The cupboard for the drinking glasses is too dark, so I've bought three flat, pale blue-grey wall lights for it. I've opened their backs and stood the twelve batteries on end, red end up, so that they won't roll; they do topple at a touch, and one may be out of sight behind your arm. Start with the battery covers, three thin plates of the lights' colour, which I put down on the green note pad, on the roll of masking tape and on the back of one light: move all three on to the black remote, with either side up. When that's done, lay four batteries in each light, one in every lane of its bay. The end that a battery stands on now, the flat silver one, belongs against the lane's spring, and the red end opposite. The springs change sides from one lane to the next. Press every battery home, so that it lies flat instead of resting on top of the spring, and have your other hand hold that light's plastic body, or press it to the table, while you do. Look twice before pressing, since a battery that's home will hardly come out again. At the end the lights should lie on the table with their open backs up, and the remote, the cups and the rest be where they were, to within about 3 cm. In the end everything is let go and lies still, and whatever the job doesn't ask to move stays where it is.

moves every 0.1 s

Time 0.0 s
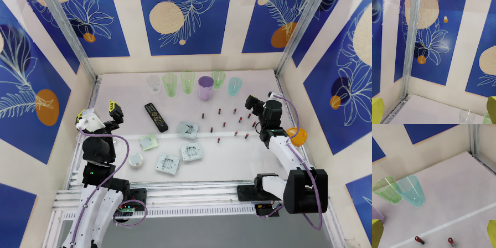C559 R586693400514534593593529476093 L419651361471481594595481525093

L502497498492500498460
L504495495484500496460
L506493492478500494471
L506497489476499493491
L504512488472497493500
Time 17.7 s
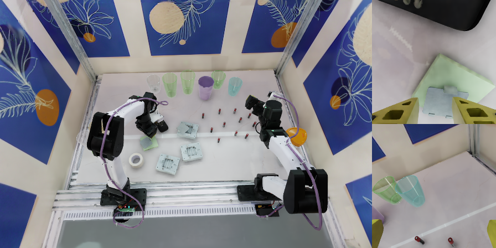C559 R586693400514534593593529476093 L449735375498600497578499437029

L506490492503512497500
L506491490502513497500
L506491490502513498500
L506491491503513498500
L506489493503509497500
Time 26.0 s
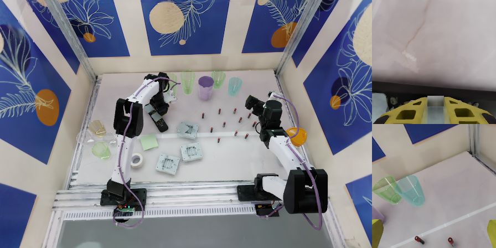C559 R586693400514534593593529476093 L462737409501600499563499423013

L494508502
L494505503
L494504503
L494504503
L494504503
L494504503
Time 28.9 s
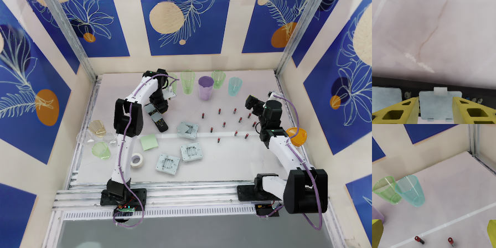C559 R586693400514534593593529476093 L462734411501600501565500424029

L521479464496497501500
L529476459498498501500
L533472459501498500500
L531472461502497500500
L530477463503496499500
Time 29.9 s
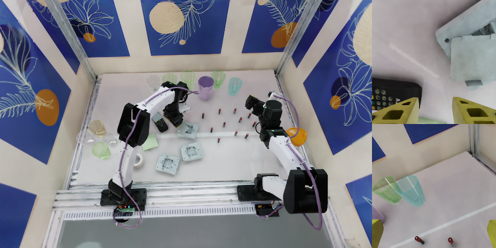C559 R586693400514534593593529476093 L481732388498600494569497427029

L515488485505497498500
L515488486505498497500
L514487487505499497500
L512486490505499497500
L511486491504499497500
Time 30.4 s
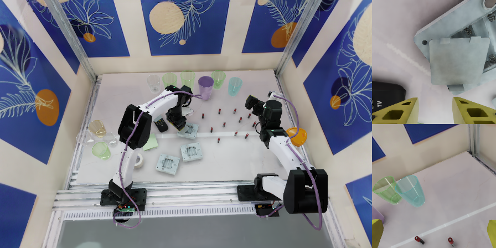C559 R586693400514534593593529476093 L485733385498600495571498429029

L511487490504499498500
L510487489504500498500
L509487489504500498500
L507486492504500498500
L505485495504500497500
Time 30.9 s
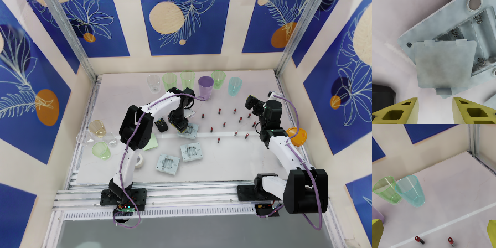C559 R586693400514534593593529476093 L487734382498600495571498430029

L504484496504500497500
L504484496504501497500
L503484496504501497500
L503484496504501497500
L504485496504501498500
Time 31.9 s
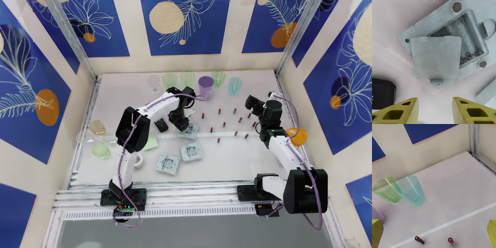C559 R586693400514534593593529476093 L488729381501600499571499429029

L499502500
L499502501
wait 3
L500507499500499501516
L500512498500499501516
L500515498499499501509
L500515499
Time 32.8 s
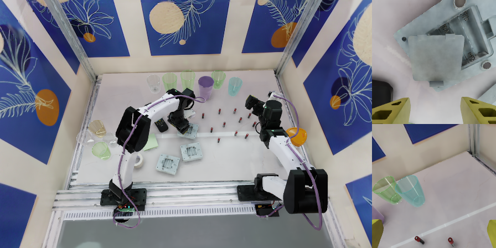C559 R586693400514534593593529476093 L488732381501600499571499430045

L502513501
L501514500
L501515499
L500516499
L500515499
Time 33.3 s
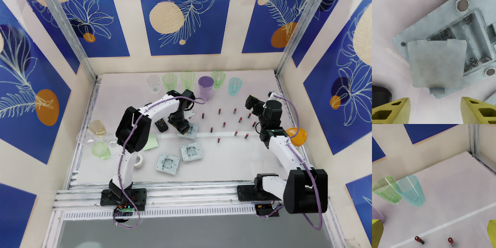C559 R586693400514534593593529476093 L488734381501600500572499430045

L500515499
L500514498
L500513498
L499512497
L499512497
L499512497
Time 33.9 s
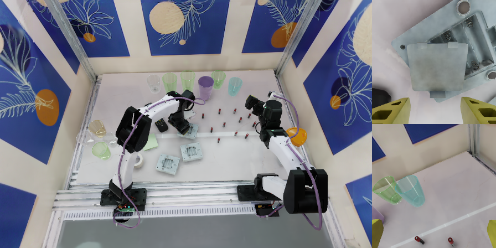C559 R586693400514534593593529476093 L488734382502600501572499430045

L499511497
L499510498
L500508498
L500504499
hold
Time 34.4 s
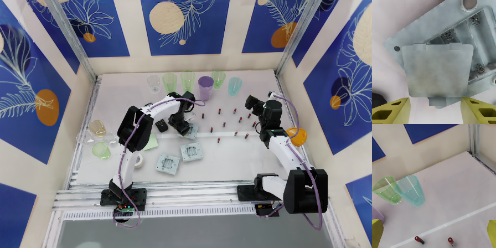C559 R586693400514534593593529476093 L488737381500600499572499430045

hold
hold
R490500489498501497460 L501500500500500500462
R479500478495502493460 L500500500500500500462
R473500470493503490473 L500500500501500500480
R477512466492506490492 L499500500500499500494
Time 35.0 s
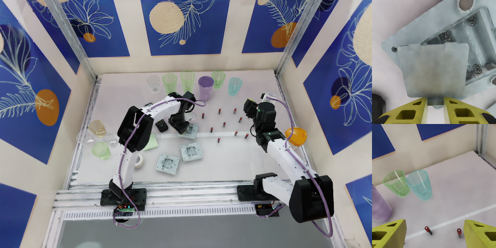C559 R577691395512534593595524479049 L488737381500600499572499430013

R486525466491509490500 L499500500500499500494
R490536466490510490500 L499500500500500500494
R499531474492509492500
R501531476494510493500
R500531477496509494500
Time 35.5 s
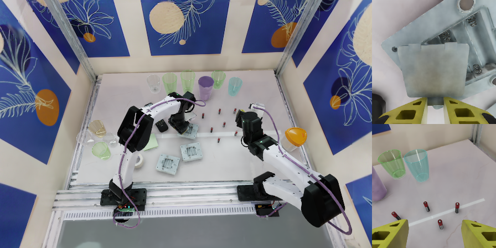C559 R569700386519540590596513474047 L488737381500600499572499430013

R493538474495508493500
R498530480496507494500
R501532483496508494500
R502536483497508494500
R497544481496507493500
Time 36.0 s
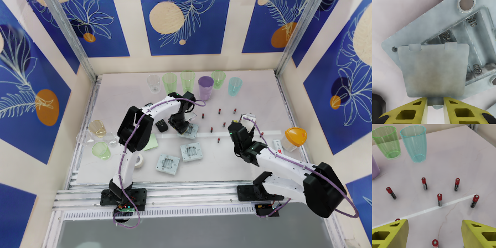C559 R564713379523544587596505472047 L488737381500600499572499430013

R500531486499506496500
R501527490502507497500 L499497500
R501527492503507498500 L500493500
R498538489501506496500 L500490500
R501528491502505497500 L500490500
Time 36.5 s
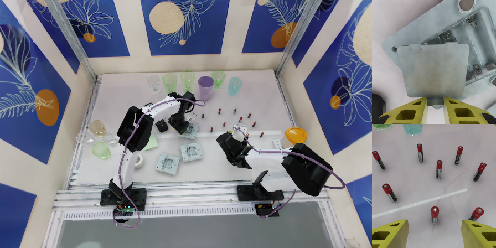C559 R561729374528548584595497470047 L488737381500600499572499430013

R503510496505505500500 L500479500
R505497499506505501500 L500468500
R506496499505504500500 L486467503500501500490
R507498498503504498500 L472468508501503499490
R507499497502503498500 L460472508501504500490
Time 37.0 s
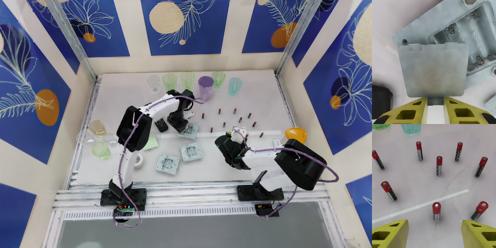C559 R561729374529545585595501467047 L485734382500600497571498430013

R506500497501502498500 L453476510502505499490
R505502497 L453481509502506499490
R503501498 L457487509502507499490
L473487509503506498490
L480490511505506498490
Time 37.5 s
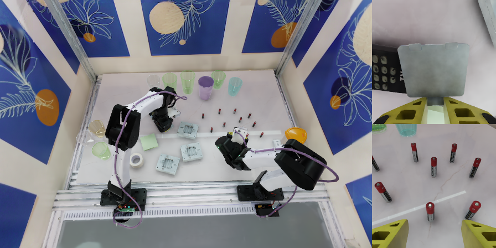C559 R563730374531544584594499466047 L468735383498600493569496428013

L485492511506506497490
L484494511506506497490
L484492513506504497490
L487490514507504497490
L491488513507503497490
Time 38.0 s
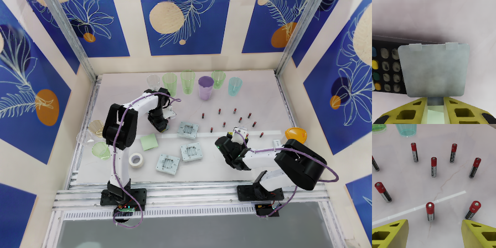C559 R563730374531544584594499466047 L462739385499600494566496425013

L494490509506503498490
L496492508505502498490
L497495506504501499490
L497497506503500499490
L497499505
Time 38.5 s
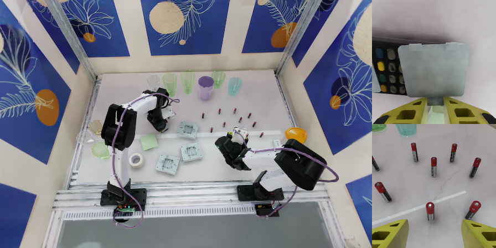C559 R563730374531544584594499466047 L461739385500600496565497424013

L497499505
L497499505
L497498504
L497498504
L497498504
L497498504
L497498504
L497498503
L498499502
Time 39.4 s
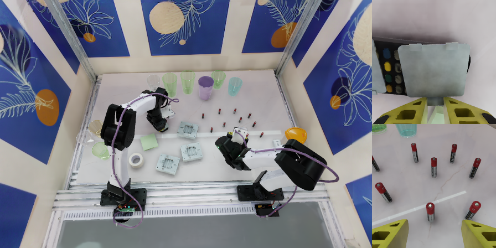C559 R563729374531543585594500466047 L460739387500600498565498424013

hold
hold
hold
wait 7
R501508506500500500488 L501498500500500500518
R502516513500500500488 L500499500500500500518
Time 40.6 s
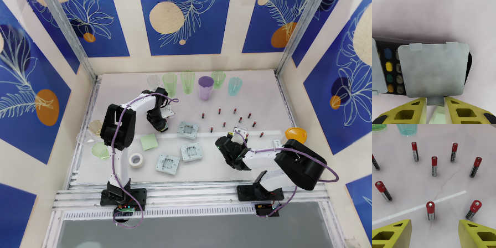C559 R563731374531544584594498467038 L460739387501600498565498424022

R502520518500500500493 L500494500500500500514
R501518522 L501489500
R498510523505500504500 L501480500
R497507522506499504500 L501471500
R497501517506499504500 L502470500500500499500
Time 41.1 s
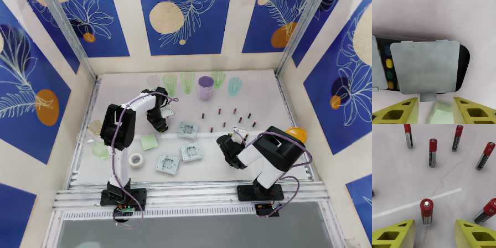C559 R565740378532546582594494466035 L460737387500600497565498424029

R496497513505500504500 L503472501500499497500
R496494510505500504500 L505476501498497495500
R498496508504501503500 L508478501495496492500
R498496507504501502500 L516477503492493487500
R499497507503501502500 L522479502489491484500
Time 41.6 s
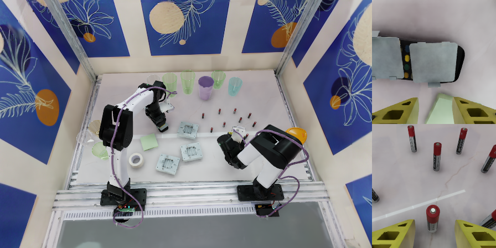C559 R564739380531545584594497467035 L462729390506600499567495426029

R499498506 L530486501485489481500
R499498505 L535495498482488480500
R498498503 L540501498479487478500
R498498503 L543501498478486477500
R499498502 L543501500479486476500
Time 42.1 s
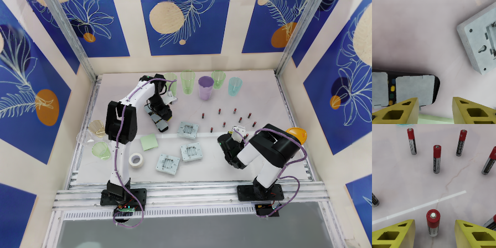C559 R564739380531544584594499466035 L473728394529595489571471436029

R499499502 L540502500480486478500
R499499502 L533501497483489482500
L529502498484490483500
L525502498486491485500
L523503499487491486500
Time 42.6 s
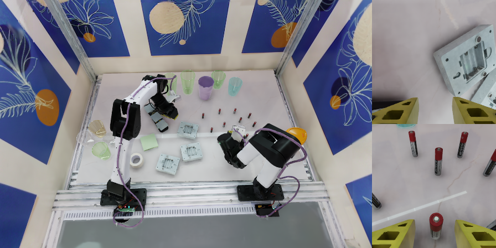C559 R564739381531544585594499466035 L482730395546587481570451448029

L519503500488492488500
L518503502490493488500
L517504504491494488500
L517505505492494488500
L516504505493494489500
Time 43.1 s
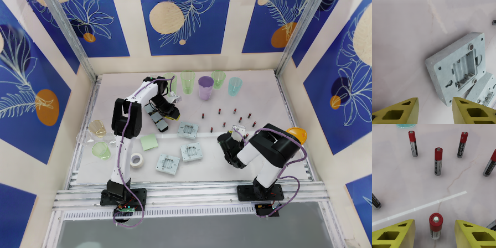C559 R564739381531544585594499466035 L485732395554581477568442456029

L515503505494495490500
L514503504494495491500
L512504503494496492500
L510505501494496493500
L509504501494497494500
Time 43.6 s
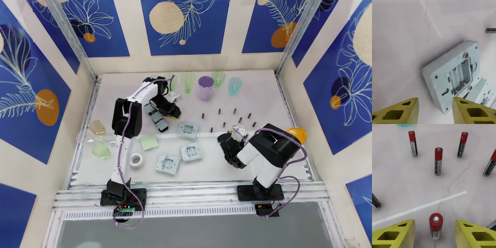C559 R564739381531544585594499466035 L487732396558579478567439457029

L508504500494497495500
L507504499493497495500
L507504499494498495500
L506503500495498496500
L505499501497499497500
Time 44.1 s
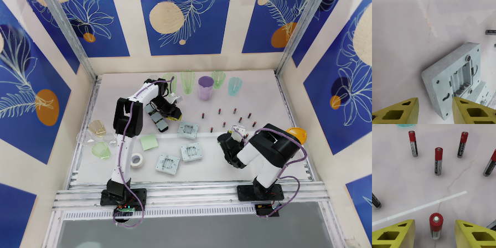C559 R564739381531544585594499466035 L488734395561576476566435462029

L504495501
L502495500
L500498498
L499499497
L499499498
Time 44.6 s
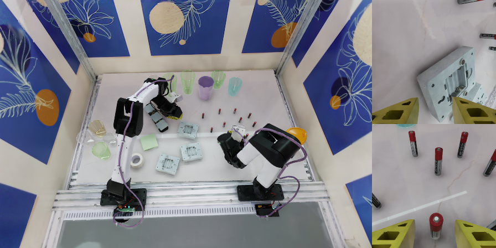C559 R564739381531544585594499466035 L489733396562574476565434462029

L499500498
hold
hold
hold
R500500499500500500466
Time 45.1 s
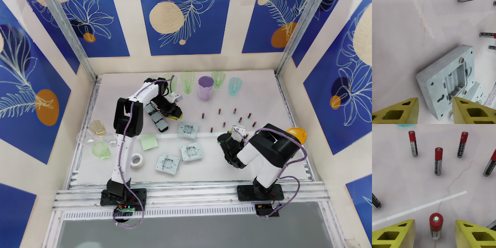C559 R564739381531544585594499466024 L489733396562574475565433463029

R500500499500500500466
R500500499500500500487
R500500499500500500492
R500500499500500500492
R500500499500500500492
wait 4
R501495500
R501490500
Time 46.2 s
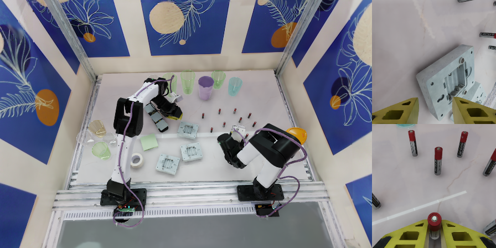C559 R564739381531544584594499466009 L489733396562574475565433463029

R500480500
R499471501
R491469502493497504492
R483471502485495507492
R476478501478493510492
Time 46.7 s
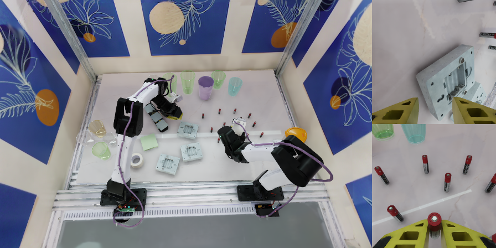C559 R559725384525548584595504469009 L489733396562574475565433463029

R474487496473492510492
R472498491469491510492
R469501489468491511492
R464501490469491512492
R460505491469492512492
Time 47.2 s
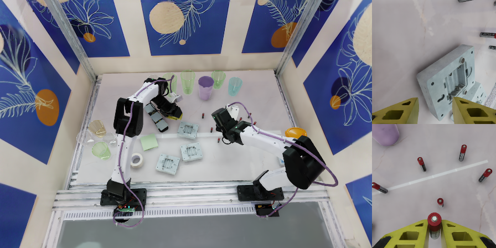C559 R545718385508573568597510478009 L489733396562574476565434463029

R473509489476494508492
R472509490477495509492
R468507491477494510492
R471503496482496509492
R467503497481496510492
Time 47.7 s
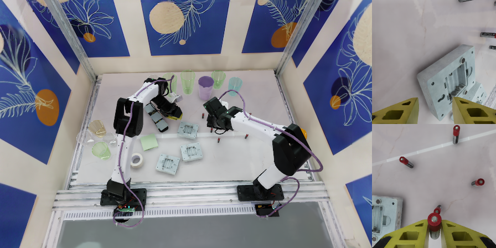C559 R532719385495587548597515483009 L489733396562575476565434463029

R465505496479495511492
R470505497482496509492
R468507496480495511492
R465509495478495511492
R471507496482496509492
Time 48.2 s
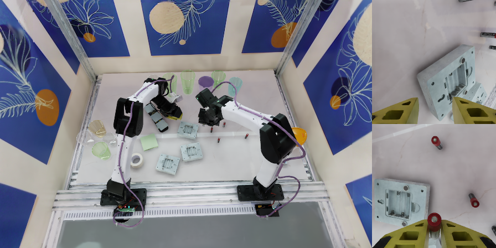C559 R519721386483594529597522486009 L489733396562575476565434463029

R468510496480495511492
R468511493478494512492
R473509495481496510492
R474512495481495510492
R478512492481495509492
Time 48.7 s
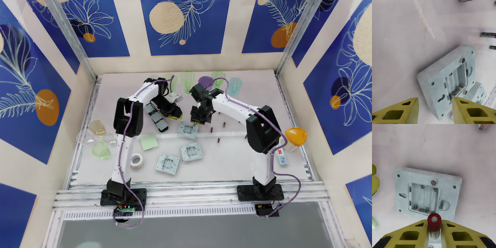C559 R508724386472596509595529486009 L489733396562575476565434463029

R477511494482495509492
R484510493486495507492
R487509491486495507492
R489507492487496506492
R489507495488496506492
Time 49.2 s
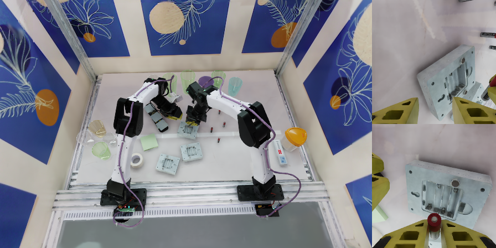C559 R502728386465594496593534485009 L489733396562575476565434463029

R491508495489496506492
R492508494489496506492
R492508494489497505492
R492507494489497505492
R494506494490497504492
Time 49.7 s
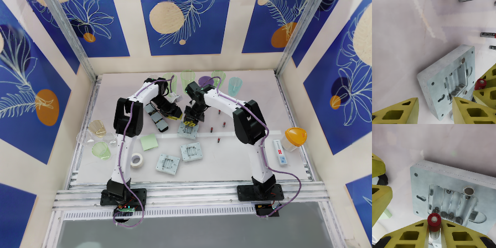C559 R499730386461591488592537485009 L489733396562575476565434463029

R497504493492498504492
R499503494493498503492
R499502494494499502492
R500502494495499502492
R499502495495499502492
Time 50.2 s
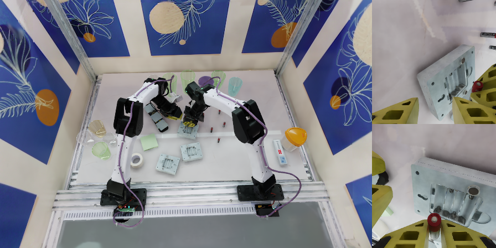C559 R498730386460590485591538485009 L489733396562575476565434463029

R500502496496499501492
R500502497497499501492
R500501498
hold
hold
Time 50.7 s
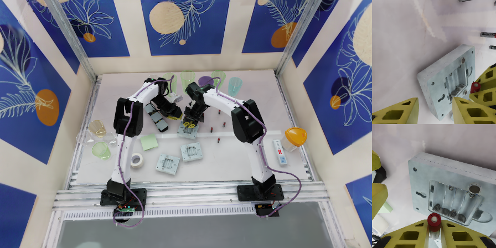C559 R498731385459589481591538485009 L489733396562575475565434463029

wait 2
R498502500
R496504499
R494507500
R493510500500501501492
R492509501
R492508501
R491507501
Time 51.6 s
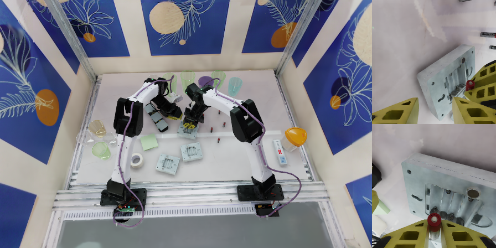C559 R498733384460589480591538484009 L489733396562575475565434463029

R492508502
R492510502
R493510501
R493510500
R494509500
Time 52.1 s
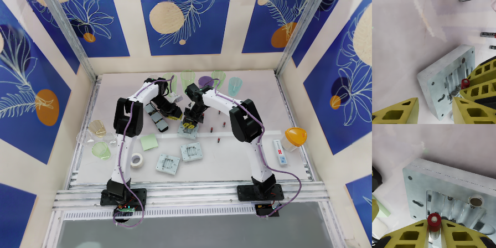C559 R497734385459589480591538484009 L489733396562575475565434463029

R495511499
R495511497
R496510497
R496510497
R496509497
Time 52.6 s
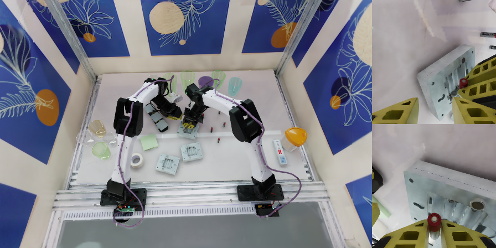C559 R497735386459589481591539484009 L489733396562575475565434463029

R496509497
R496507497
R496504498
R496502498
R497500499
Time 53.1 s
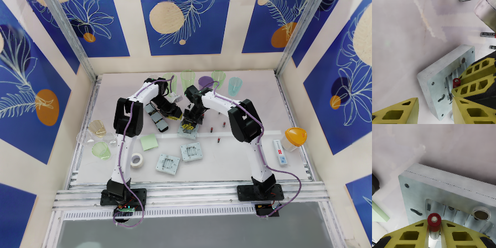C559 R496737385458589481591539483009 L489733396562575475565434463029

hold
hold
hold
hold
R501500500500500500514 L500500500500500500470
R501500500500500500505 L500500500500500500470
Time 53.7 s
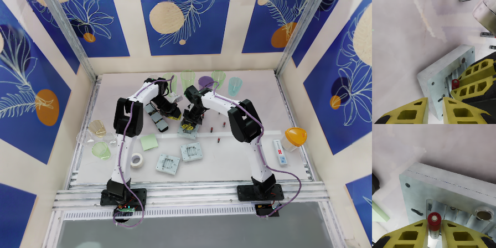C559 R496737385458589481591539483014 L489733396562575475565434463006

L500500500500500500489
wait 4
R501495500
R500491500
R500488499502501499500 L502498499
R500485499504503499500 L505496498
R500484497508506498500 L508497497
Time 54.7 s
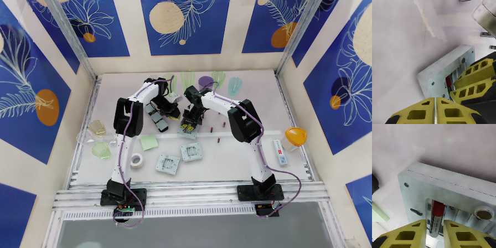C559 R496738384459589481591538482014 L489733396562575475565434463000

R500482496513509496500 L510497497501500499500
R499479500517510496500 L512498496
R498479505518510497500 L513498498
R497481511519510498500 L512496500502499498500
R499484514517510499500 L511496502503498497500
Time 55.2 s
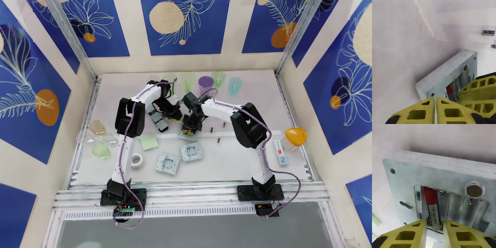C559 R497738379463593492591534478014 L491736394561575474565434463000

R498487513516509499500 L509498502502498497500
R498485513513507500500 L509494503503499497500
R498483512511505500500 L509489505503499497500
R498483512510503501500 L508489504503499497500
R499482511509502501500 L507489503502499497500
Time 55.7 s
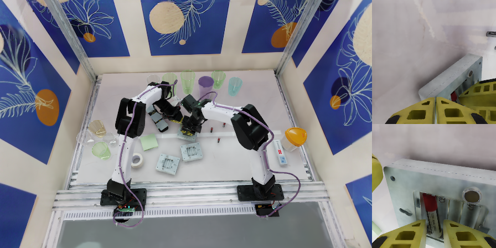C559 R496739380464593499591535476014 L492737393561575474565434463000

R499482510508502501500 L507489503502499497500
R499482510508502501500 L507489503502499497500
R499483508507502501500 L506489502502500497500
R499486506505501501500 L505489502502500497500
R499493503 L504489502
